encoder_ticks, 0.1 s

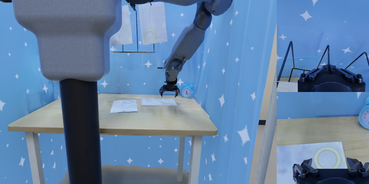R joints 25 25 -107 93 111 6 22, 544 -404 38, 64 -2 -77, -4 -100 -1, 89. L joints -51 -87 45 -65 -161 29 -80, 615 -163 618, 61 -29 -73, -13 -95 27, 5. Camera -609 -239 339, 97 4 -23, 4 -100 0
2332,2330,829,3105,3306,2121,2295,89,1470,1053,2561,1305,215,2379,1132,5

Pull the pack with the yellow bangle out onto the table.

2317,2355,836,3076,3317,2125,2285,89,1453,1046,2552,1328,205,2392,1125,0
